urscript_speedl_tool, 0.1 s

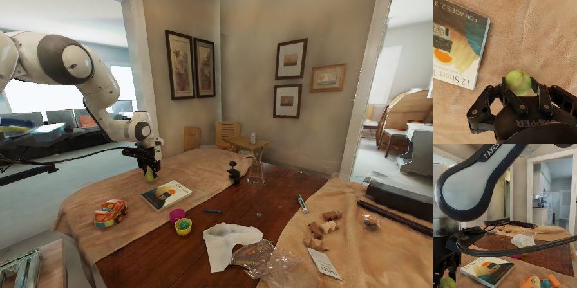R -363 433 842, 1 100 1, -92 0 40, 63. Camera 476, 0 29 96, 100 1 0

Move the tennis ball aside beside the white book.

speedl(in_tool([0.000, 0.000, 0.000, 0.00, 0.00, 0.00]), a=5)
rq_move(188)
